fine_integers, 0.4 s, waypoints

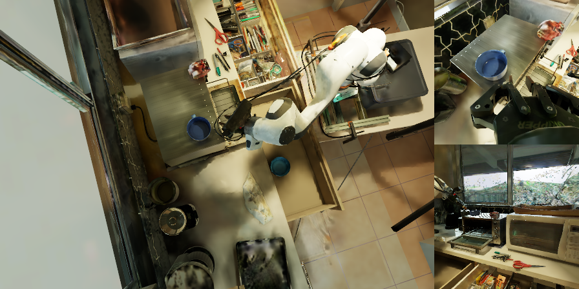R 703 197 584, 54 -45 -71, -71 -70 -9, 37. Camera 796 507 1773, -3 -18 -98, -98 19 0
70340,19689,58441,24929,-10976,10706,3664

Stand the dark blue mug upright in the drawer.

73970,19296,57944,25084,-10438,10753,3577
